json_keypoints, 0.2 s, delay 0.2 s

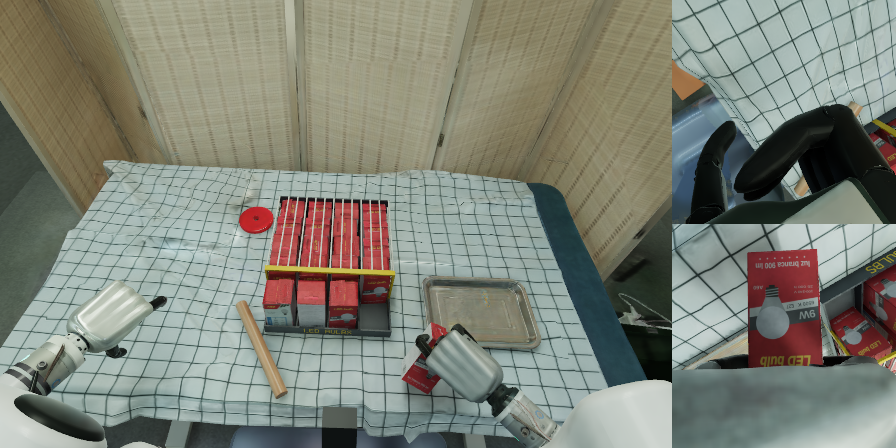R 268 -196 136, 57 6 -82, 40 86 33, 56, tips -13 88 127, -26 137 140, -30 84 91, -39 83 66, -55 82 58. L 281 357 168, 21 -7 -98, 84 -49 22, 88, tips 2 72 139, 14 150 148, 20 81 84, 34 84 73, 49 86 63. Camera -44 12 827, 66 -1 -75, 1 -100 2
{"right": {"points": [199.7, -202.9, 234.4, 252.5, -228.8, 123.1, 282.9, -163.4, 148.5], "thumb": [-13.1, 88.1, 126.8], "index": [-25.7, 137.2, 140.1], "middle": [-30.3, 84.0, 90.7], "ring": [-38.9, 83.0, 65.9], "little": [-55.2, 82.3, 58.4]}, "left": {"points": [256.0, 365.7, 285.3, 326.3, 330.5, 179.9, 235.6, 383.7, 156.6], "thumb": [2.4, 72.0, 138.9], "index": [14.2, 150.1, 148.1], "middle": [19.6, 81.3, 84.2], "ring": [33.8, 83.9, 72.6], "little": [49.1, 85.9, 62.6]}}

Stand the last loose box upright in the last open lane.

{"right": {"points": [180.2, -145.1, 221.6, 262.8, -170.1, 132.0, 277.2, -109.0, 152.5], "thumb": [-13.2, 87.6, 127.2], "ring": [-39.0, 82.9, 66.0]}, "left": {"points": [256.1, 366.0, 285.3, 327.2, 330.3, 180.1, 235.1, 384.4, 156.4], "thumb": [2.4, 72.3, 138.8], "index": [14.3, 149.6, 148.2]}}
